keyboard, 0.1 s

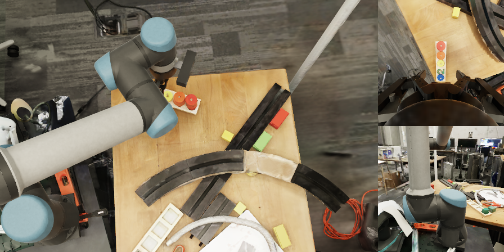R -65 1028 402, 0 100 0, -31 0 -95, 85. Camera 1181, 0 97 25, 100 0 0

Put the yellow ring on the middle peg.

esc
